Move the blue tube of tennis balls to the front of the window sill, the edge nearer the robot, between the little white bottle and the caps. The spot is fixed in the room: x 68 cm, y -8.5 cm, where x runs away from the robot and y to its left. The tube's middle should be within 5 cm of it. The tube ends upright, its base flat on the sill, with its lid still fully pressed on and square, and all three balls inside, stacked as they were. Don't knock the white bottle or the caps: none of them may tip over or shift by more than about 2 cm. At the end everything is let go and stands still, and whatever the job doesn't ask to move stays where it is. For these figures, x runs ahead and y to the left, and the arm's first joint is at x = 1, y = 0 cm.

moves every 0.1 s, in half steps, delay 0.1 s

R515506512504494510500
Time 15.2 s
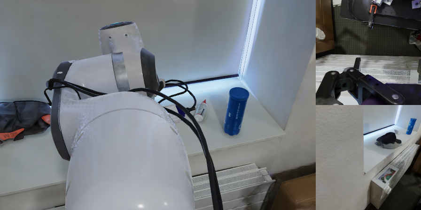C539 R495644375518597483404513476088e497565267

R529512524506490520500
R547520537509486530500
R549522540509484532500
R548522546511486533500
R549522547511488533500
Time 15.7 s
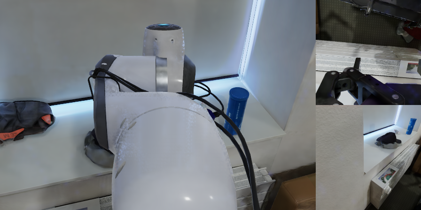C539 R506648384495599491406492465088e501564270

R549518547512490530500
R548520546511492529500
R547520548511492529500
R547520548513494528500
R548520550512496526500
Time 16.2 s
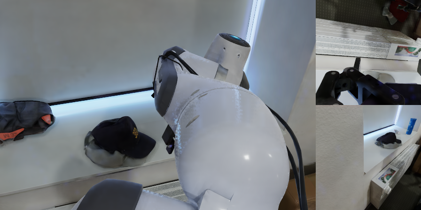C539 R518654395470595501414473457088e507561282

R548520550513498525500
R548520550512498523500
R549520552514500522500
R546518551515502519500
R548518550515502519500
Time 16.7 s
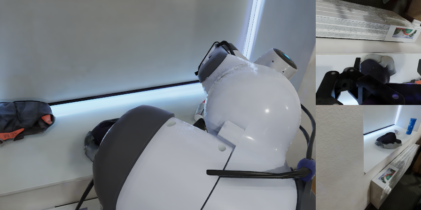C539 R531659408452587512420462454088e509559301

R548520550516502518500
R549520552515504516500
R548522553516506514500
R546520551516506514500
R529510531511504510500
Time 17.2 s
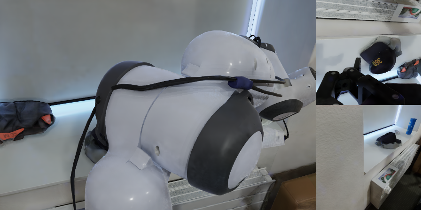C539 R543664420442577526423458452088e503560327

R524508527510504508500
R522502531513504506500
R532512532511504507500
R516512518505502504500
R510504520506502501500
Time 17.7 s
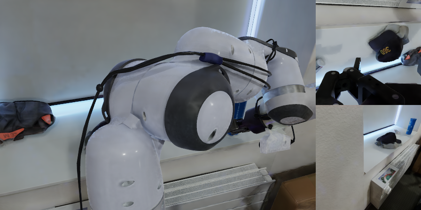C539 R549667427439571534424457451088e502566342

R512500516508504502500
R517506515507504503500
R513510513504502502500
R508504516504500502500
R509502514506502501500
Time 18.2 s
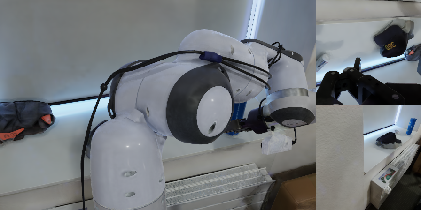C539 R552668430439569539423459451088e503568346

R511502510
R509504511504502502500
R504504510
R502504503
hold
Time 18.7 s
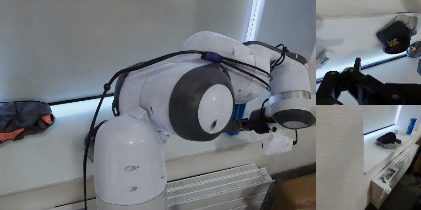C539 R554669432439567541423459452088e505570349

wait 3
R511504514507502500500
R526510526513506501500
R541520538515510502500
R544524543518510503500
R545522549520512502500
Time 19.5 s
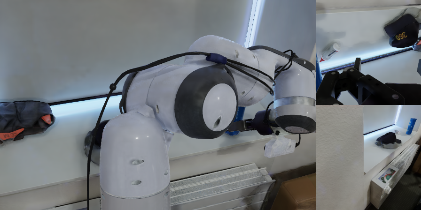C539 R561672439441561552420463452088e508574353

R546522547521512499500
R544520548521512499500
R543520549521512496500
R544524548523512495500
R546524547523512495500
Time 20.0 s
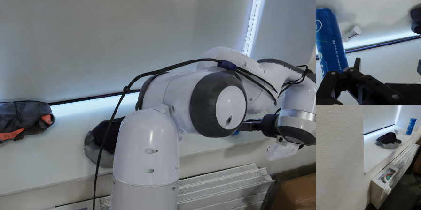C539 R573677451448550569414474455088e514582360

R545522549523512492500
R545522549523512492500
R524514530514508496500
R523512526513508494500
R527508528516508492500
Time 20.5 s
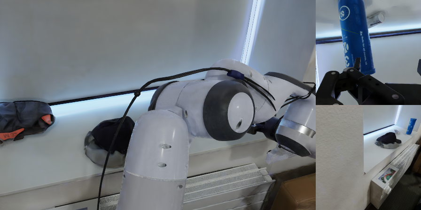C539 R581681460457540581410486459088e519589364

R529514531516508492500
R515516516507504496500
R511504514507504496500
R511500514508504495500
R514510515510504496500
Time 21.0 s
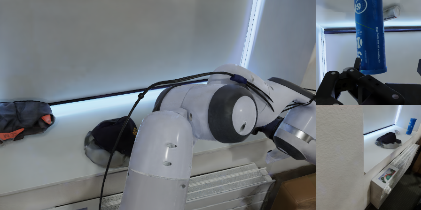C539 R586682465464533587407495463088e521592366

R513512513505502497500
R510506512505502497500
R509502514505504497500
R510508512507504496500
R510508508505502497500
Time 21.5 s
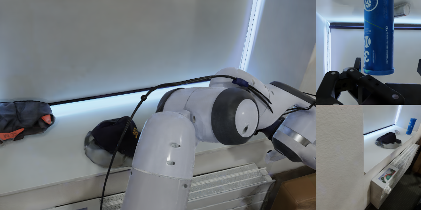C539 R589684468467529590406500465088e523595367

R506504506
hold
hold
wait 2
R493504516
R488506534
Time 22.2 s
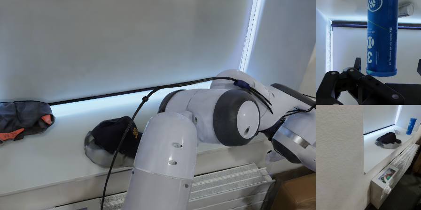C539 R590684469467528590406500466088e523597367

R483510551
R481512557
R483512556
R483514556
R491508534
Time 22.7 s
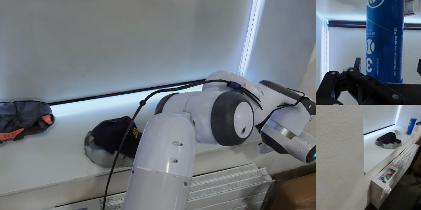C539 R584687483467528590406500465088e522601371

R493508530
R494506528
R489510535
R493510523
R498504515
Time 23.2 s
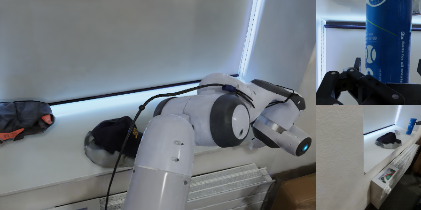C539 R581690490467529590406500465088e521605373

R498502515
R494506520
R495506518
R497504514
R499502513
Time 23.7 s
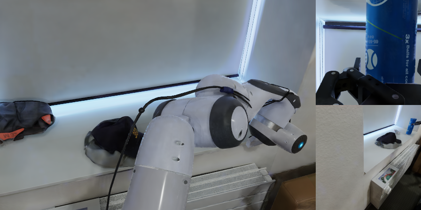C539 R581690494467529590406500465088e521607374

R495506515
R498504511
R499502506
hold
hold
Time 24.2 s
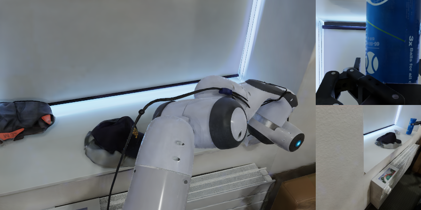C539 R580691496467529590406500466088e521609375

hold
R502500499500500500460
R500500500500500500460
R500500500500500500460
R500500500500500500460
R500500500500500500460
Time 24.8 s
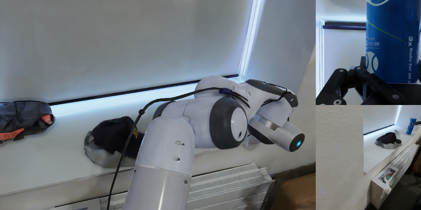C539 R580691496467529590406500466073e521609375

R500500500500500500460
R500490500500500500460
R500482500
R500468500
R499460498
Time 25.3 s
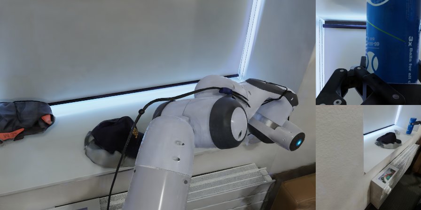C539 R580688496467528590406500466073e521608375

R499474498
R498492497
R498504497
hold
R500494500
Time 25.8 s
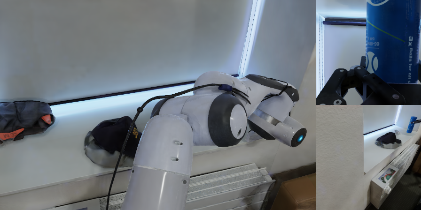C539 R580686496467529590406500466073e520605374

R500494500
hold
hold
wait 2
R479500497500496500490
R459500495500492500490
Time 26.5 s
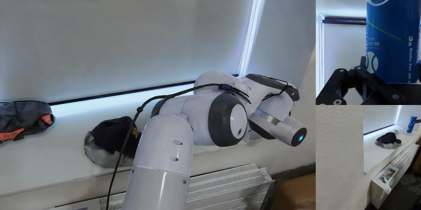C539 R579685496467528590406500465073e520605374

R436500493500488500490
R430500490500488500490
R429500488500486500490
R429500488500486500490
R430500490500486500490
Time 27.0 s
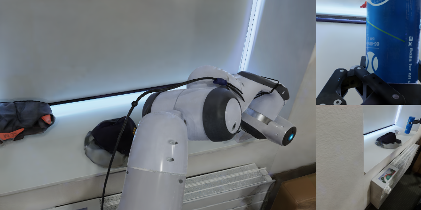C539 R561685494456528585411500454073e515599373

R429502488500486500490
R429500488499486498490
R430500490500486500490
R430500490498486501490
R429502488500486500490
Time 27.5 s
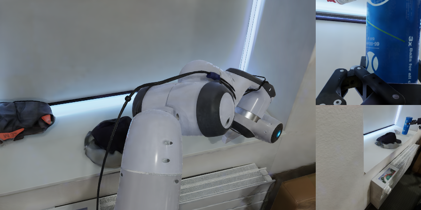C539 R542685491445528579418500443073e511595371

R431500489499486498490
R429498488500486500490
R430500490500486500490
R430502490500486500490
R430502490499488498490
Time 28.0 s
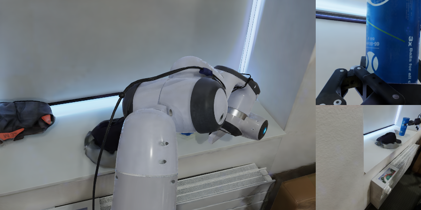C539 R524685488435528571426501433073e506591370

R430500490500490500490
R431506489
R440510491500498500490
R460508497
R471508499
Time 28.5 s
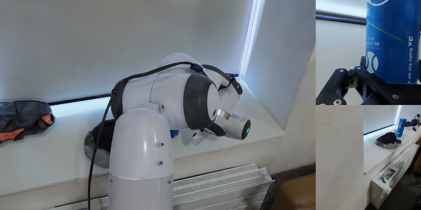C539 R507686486431528567430500429073e502588369

R477512498
R472514497
R476510499
R484504501
R490504499
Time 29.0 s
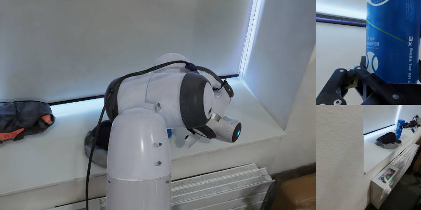C539 R502689485432528567430500429073e500588369

R491508501
R492512503
R494514502
R497516502
R497510502
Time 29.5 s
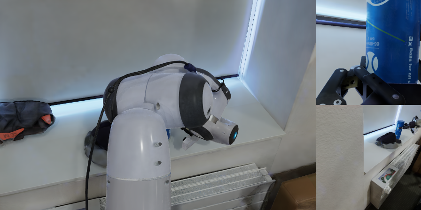C539 R500691485432528567430501429073e499588369

R499504503
R499504503
R499504503
R499504503
R501504502
R501504502
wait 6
R502502499499500498515
R502502499499500498515
R502502499499500498515
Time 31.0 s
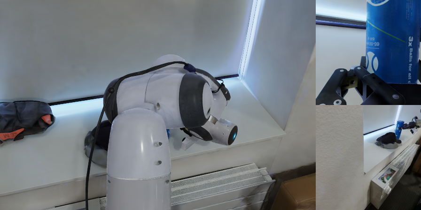C539 R500692485432529568429501429079e499588369

R497496499500498500509
R509486487
R523484476
R536474463
R535470459
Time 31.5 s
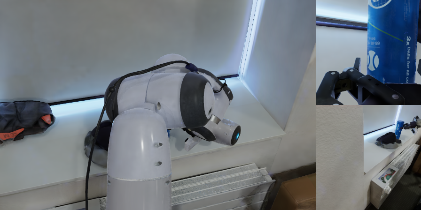C539 R503691483432529567430501429088e500587368

R534466460
R530464462
R527456469
R522450472
R515452479
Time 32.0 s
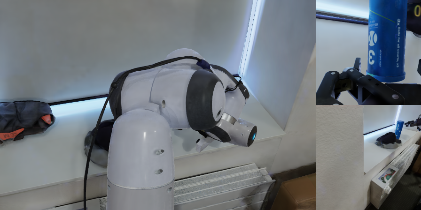C539 R512680474432529567430501429088e503580361

R508458483
R502478492
R500492496
hold
hold
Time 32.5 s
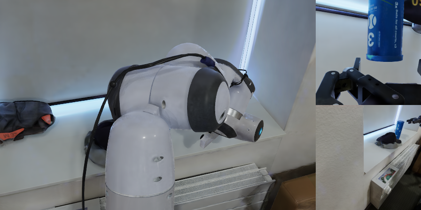C539 R514675472432529567430501429088e503576357

hold
hold
hold
hold
hold
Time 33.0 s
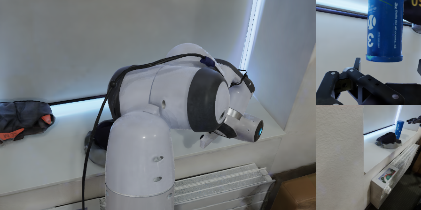C539 R514675472432529567430501429088e503576357

hold
hold
hold
hold
hold
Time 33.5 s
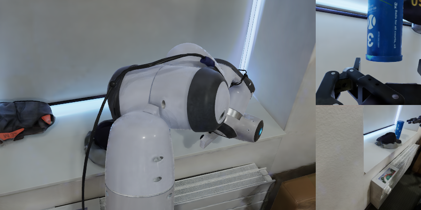C539 R514675472432529567430501429088e503576357

hold
hold
hold
hold
hold
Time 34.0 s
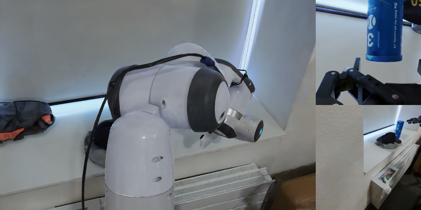C539 R513675472432529567430501429088e503576357

done
